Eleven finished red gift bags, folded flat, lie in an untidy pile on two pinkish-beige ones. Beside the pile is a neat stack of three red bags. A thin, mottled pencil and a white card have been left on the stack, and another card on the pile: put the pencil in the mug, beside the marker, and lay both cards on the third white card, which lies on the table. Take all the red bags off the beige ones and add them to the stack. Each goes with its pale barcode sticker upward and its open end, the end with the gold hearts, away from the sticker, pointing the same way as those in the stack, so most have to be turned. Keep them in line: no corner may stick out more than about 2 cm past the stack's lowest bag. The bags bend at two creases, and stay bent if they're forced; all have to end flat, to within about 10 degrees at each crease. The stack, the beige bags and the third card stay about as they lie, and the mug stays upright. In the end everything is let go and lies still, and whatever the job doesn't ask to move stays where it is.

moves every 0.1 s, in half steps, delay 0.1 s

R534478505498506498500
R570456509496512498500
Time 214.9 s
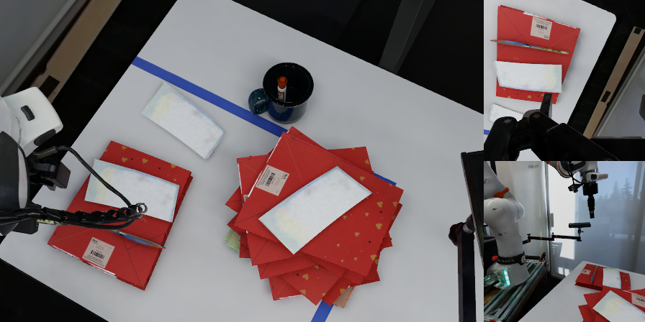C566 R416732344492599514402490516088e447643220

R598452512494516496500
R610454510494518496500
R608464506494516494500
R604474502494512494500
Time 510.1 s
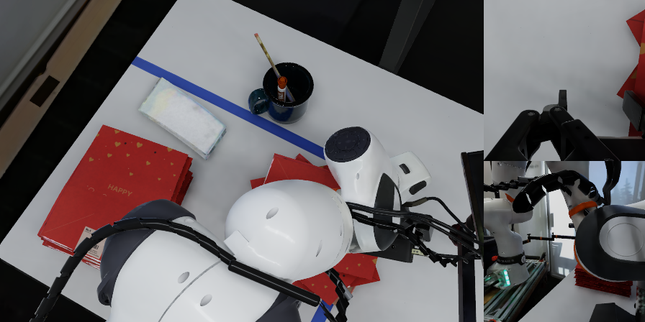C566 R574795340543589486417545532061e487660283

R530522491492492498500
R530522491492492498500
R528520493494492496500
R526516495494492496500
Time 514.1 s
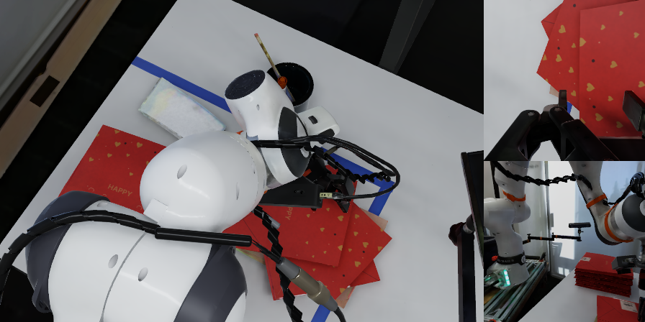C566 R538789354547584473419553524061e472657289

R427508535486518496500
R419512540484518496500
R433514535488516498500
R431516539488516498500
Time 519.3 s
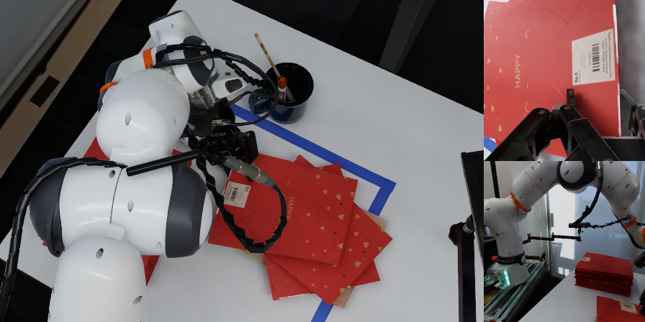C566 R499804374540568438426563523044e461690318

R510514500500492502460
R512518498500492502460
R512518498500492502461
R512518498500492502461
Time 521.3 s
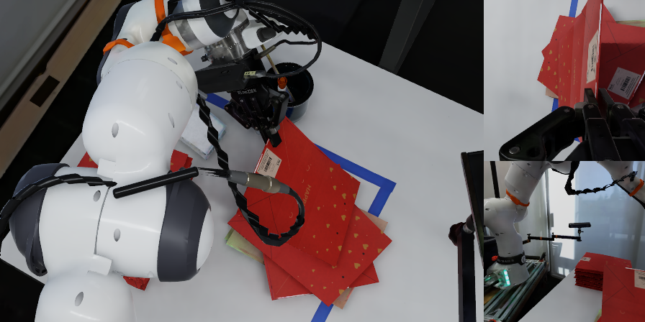C566 R514762374539570440425562524010e463671306

R518402478494494498491
R504436486496492498491
R502468492496494498491
R504486492494494496491
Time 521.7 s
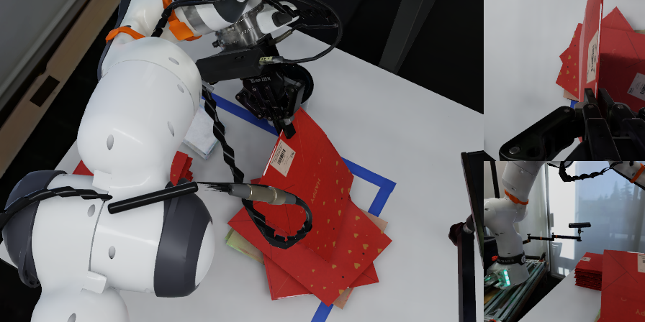C566 R517749371539571441425561524010e463666302

R506492490494494496491
R506492492494494496491
R506492492496496498491
R504494494
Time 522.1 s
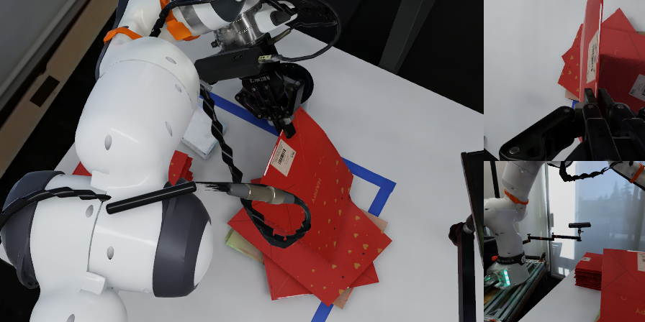C566 R517749371540569440425562522010e463666302

R504494496
R504494496
R502496498
R500496498
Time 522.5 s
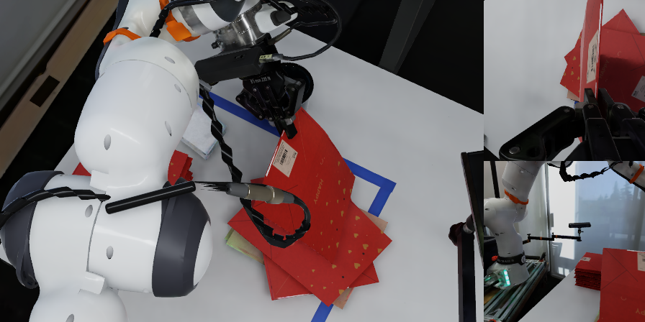C566 R518748371541569440425563520010e463666302

hold
hold
hold
hold
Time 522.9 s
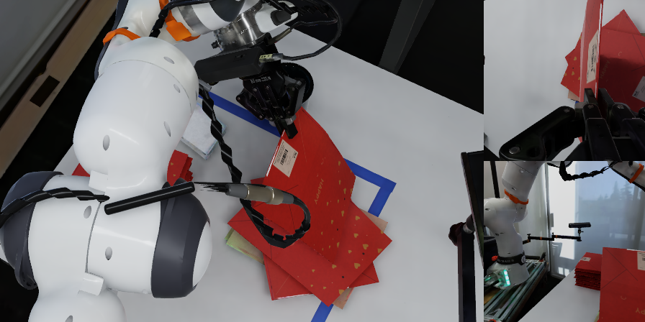C566 R518748370541569440425563520010e463665301

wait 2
R482472498500484498491
R464444495500468498491
R438434489502456496491
R420438486506452498491
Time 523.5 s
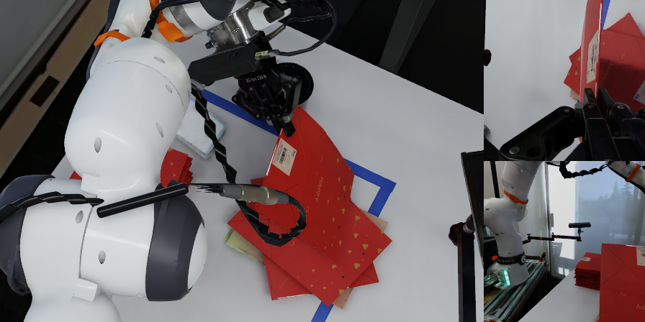C566 R516744370546567442424564514010e461662298

R426454481506458498491
R427470475506458498491
R427480475506458498491
R438488481506462500491
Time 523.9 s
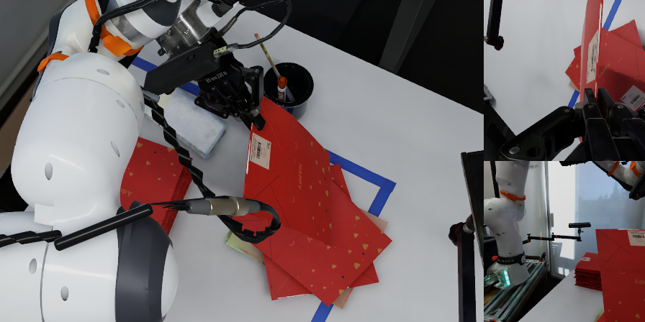C566 R503736368558567453424565499010e455653287

R430488481506460500491
R426486483506458498491
R434488487506462498491
R426488487506460498491
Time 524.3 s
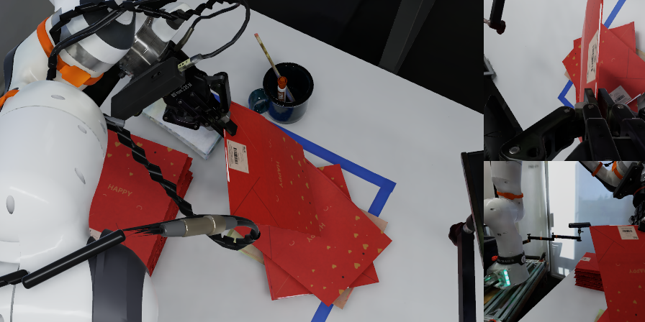C566 R492734365566567465426565485010e451647276

R422488488506458500491
R432490491506462500491
R426488489508460500491
R422488490508458500491
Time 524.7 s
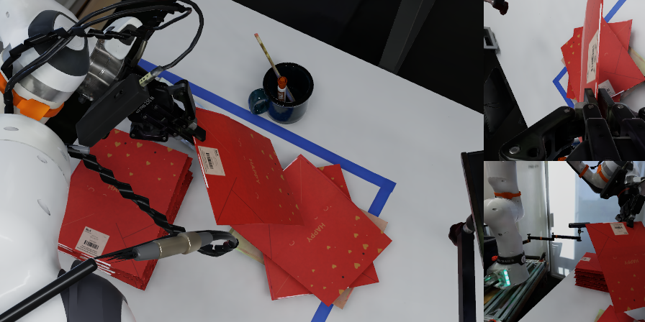C566 R481733362571566478430566472010e448643266

R430488493508462500491
R424488492508460500491
R420488494508458500491
R428490495508462500491
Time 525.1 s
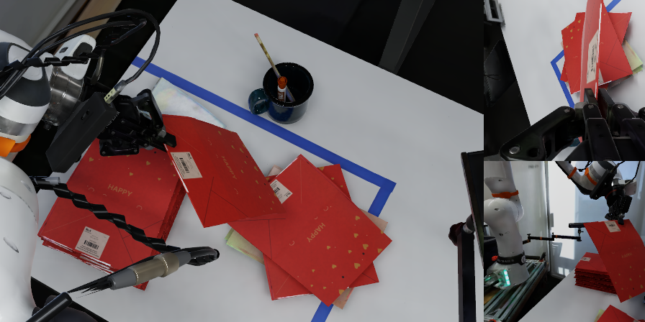C566 R469733359575566493437567461010e447641257

R422490494508460502491
R416490494508458502491
R426490497508462502491
R420488496508460500491
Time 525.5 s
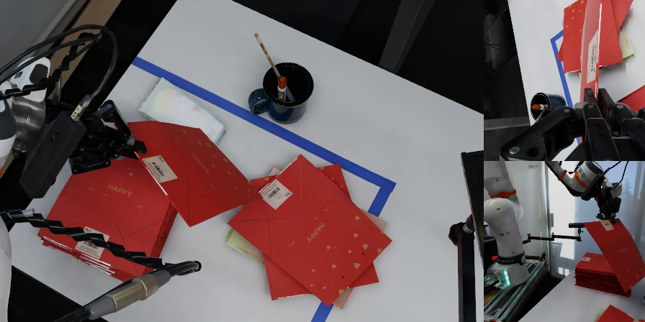C566 R457733356574566508445567451010e446640248

R414490496508458502491
R422490498506462502491
R416490496508460502491
R412492496508458502491
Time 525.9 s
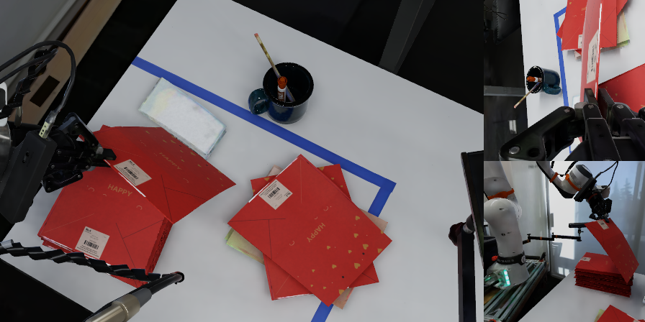C566 R446734354572566522455568442010e446640241

R420492500508462502491
R420494498508464502491
R422494500506464502491
R430498503506468502491
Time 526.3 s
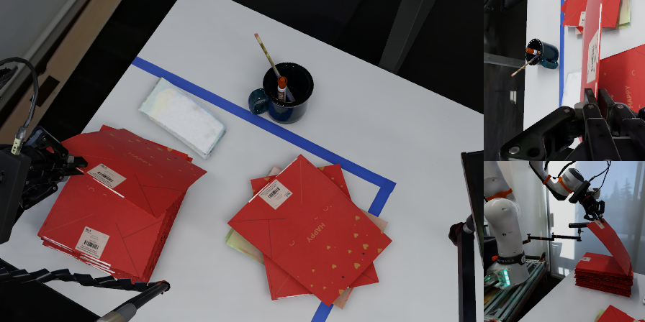C566 R435736351566566536466569436010e447640235

R440500505506472504491
R458526505506480504491
R470550505504486502491
R478554504504492502491
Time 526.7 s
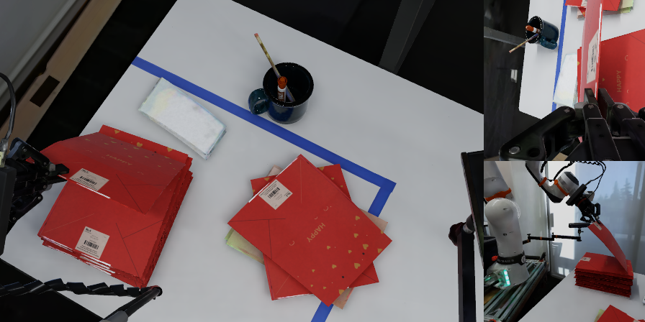C566 R428739349562565544474569433010e448640232

R472562491506496504491
R464564481506498504491
R462554481506498504491
R460558479506498504491
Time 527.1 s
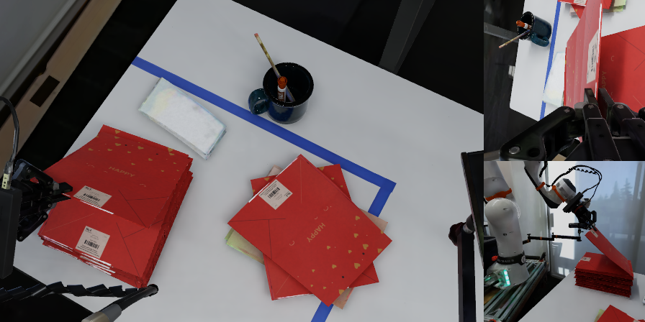C566 R428749345561565545478569431010e446640234

R458564477506498504491
R460556483506500504491
R458566483504500504516
R458572483504500504516
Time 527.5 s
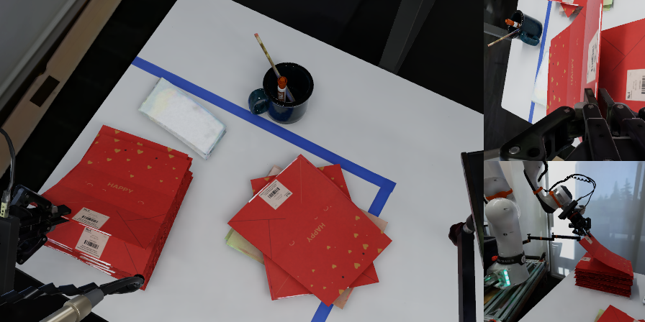C566 R426757339562563546480570431010e444640237

R462558493504500504516
R464568505504502504513
R464578517502504504506
R466570523502506504500
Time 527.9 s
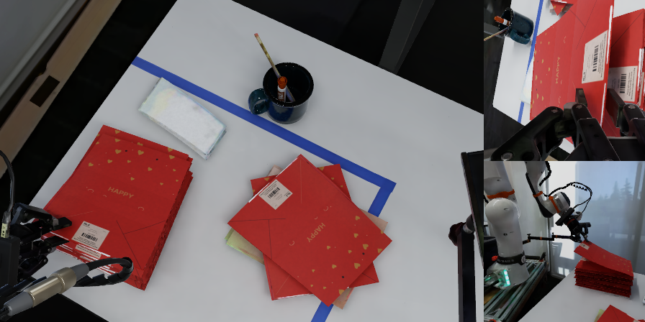C566 R425766335563562547482570431030e442640244

R467568535502510504505
R469562549502512504505
R471540549504512504510
R475524545504510504506
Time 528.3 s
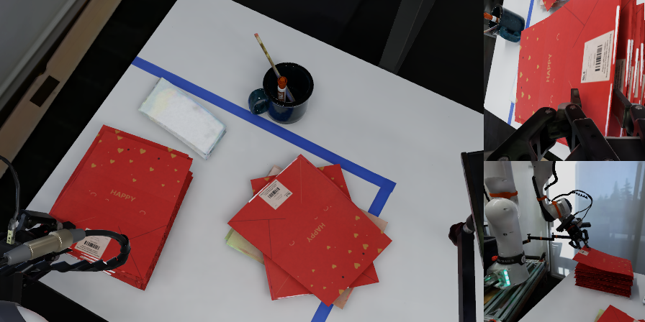C566 R424776336564562545481570431039e438641256

R473510533504508504516
R472502521506506506512
R468494505506506506514
R464490489506506506505
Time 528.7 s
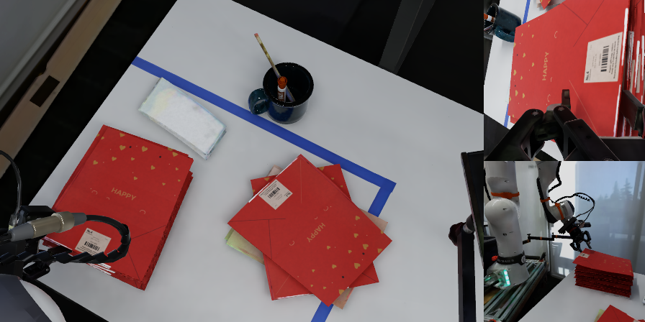C566 R423778338565562544480569431056e437643260

R460470477506504504505
R459448465506506504500
R465408469506506504500
R471374475506504504500
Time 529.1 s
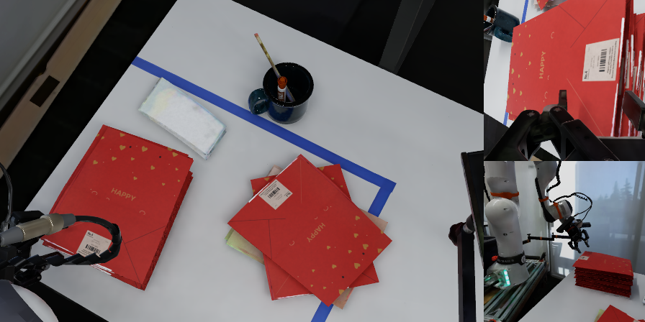C566 R420775333565562543479570431061e437642255

R478390488504502504500
R484420494504500504500
R488456496
R488480496
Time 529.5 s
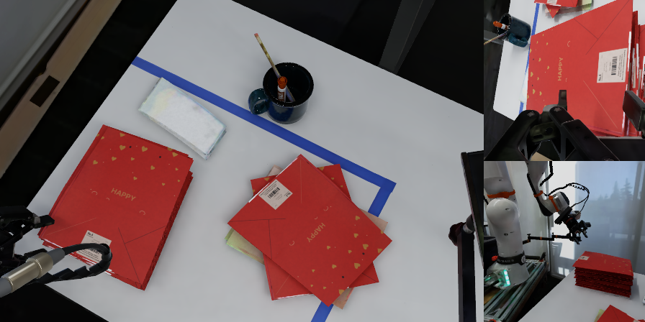C566 R419763332565562544479571433061e440640244

R484490498
R482490498
R482488502
R484488504
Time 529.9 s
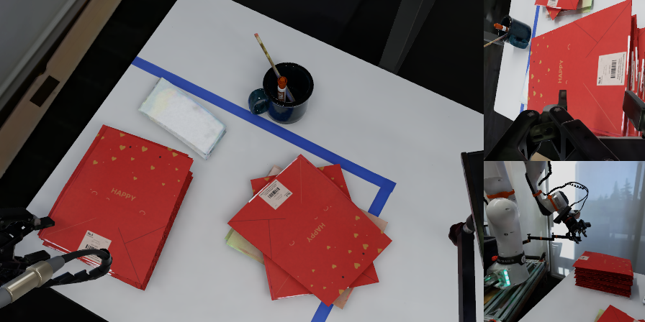C566 R419763331565562544478571433061e441640242

R490490506
R496496504
hold
hold
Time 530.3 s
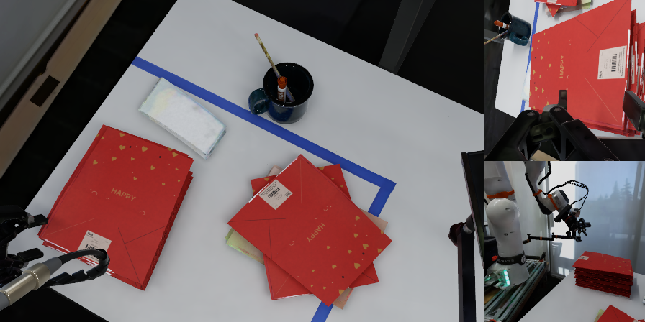C566 R417761331564563544477570433061e441640241

R504502502
hold
hold
hold
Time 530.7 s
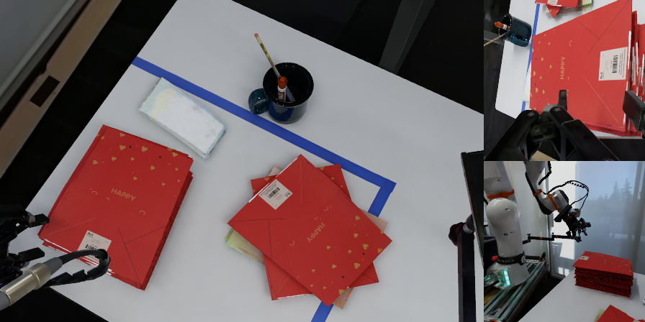C566 R417761331565563544477571433061e441640241

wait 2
R526494507492500506506
R552484515484498510506
R568476519480498514500
R584480522478498518507
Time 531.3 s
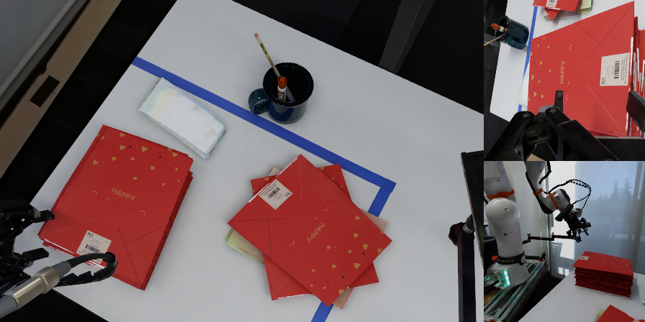C566 R422760334564566538476565428067e443640239

R590486518478496520507
R588494514478494520505
R588504512478494520506
R588512512478494520506
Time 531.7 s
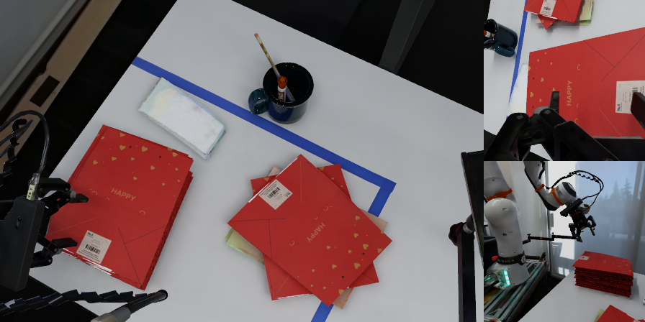C566 R434758337560574530472555422075e447640234

R584516512478496520500
R584524514476496520506
R582528516476496520507
R578532516478496520505
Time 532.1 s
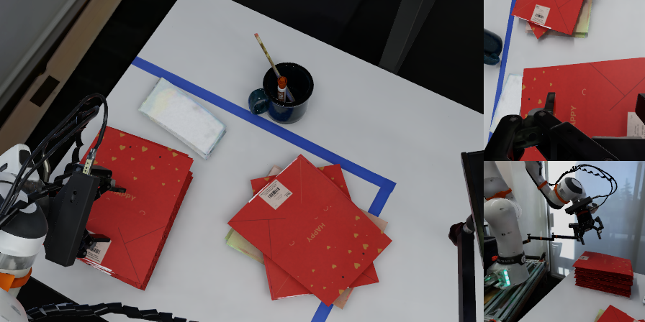C566 R449759340554581521469542415085e450640234

R574544519476496520500
R572554523476496520500
R569558527476496518500
R563570529474498519500
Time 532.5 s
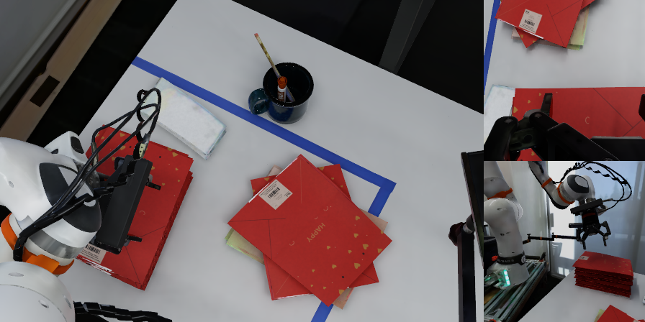C566 R461763341547588511467529410087e452640237

R557578529474498519500
R551580529476498516500
R537566525484498512500
R524562522486500510500
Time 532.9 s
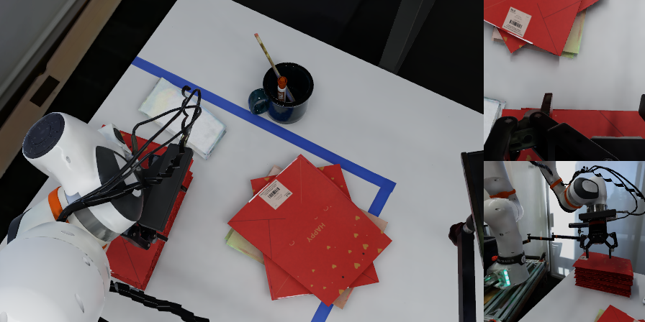C566 R470772343540592500466514407087e453640249

R512558518488500510500
R508554516490500508500
R508550514492500508500
R508544514494500506500
